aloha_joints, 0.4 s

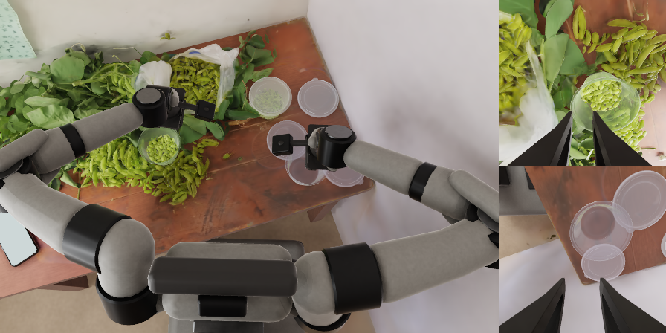R joints -81 70 -91 -134 12 52 -52, 295 -186 204, -2 -1 -100, 100 -2 -2, 33. L joints -58 55 -71 -117 -9 46 -66, 404 166 149, 0 0 -100, -100 9 0, 20. Camera -27 -28 1186, 29 0 -96, 3 -100 1
[-1.015, 0.965, -1.235, -2.037, -0.155, 0.797, -1.156, 0.22, -1.406, 1.230, -1.587, -2.342, 0.215, 0.912, -0.912, 0.37]

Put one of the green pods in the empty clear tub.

[-1.006, 0.891, -1.204, -1.929, -0.189, 0.716, -1.201, 0.23, -1.411, 1.238, -1.589, -2.347, 0.211, 0.899, -0.898, 0.38]
